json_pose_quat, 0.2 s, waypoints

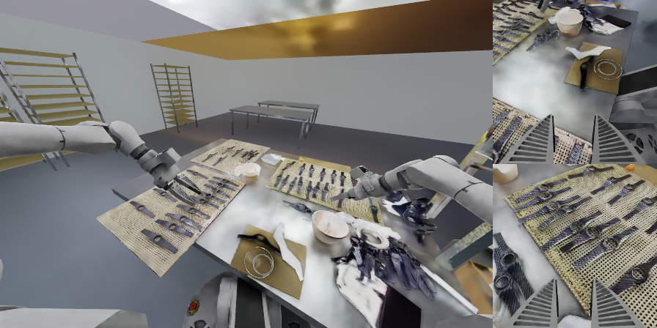R 477 -456 92, 55 22 -80, 40 -92 2, 49. L 345 227 193, -5 -67 -74, -100 8 0, 57. Base. Camera -120 25 613, 87 -1 -49, 1 -100 3
{"right": {"position": [0.477, -0.456, 0.092], "rotation": [0.055, -0.929, -0.198, -0.308], "gripper": 0.049}, "left": {"position": [0.345, 0.227, 0.193], "rotation": [0.263, 0.631, -0.687, 0.245], "gripper": 0.057}, "base": [0.000, 0.000, 0.000]}

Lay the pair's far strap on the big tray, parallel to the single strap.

{"right": {"position": [0.476, -0.376, 0.072], "rotation": [0.112, -0.877, -0.380, -0.272], "gripper": 0.050}, "left": {"rotation": [0.260, 0.629, -0.689, 0.251], "gripper": 0.058}}
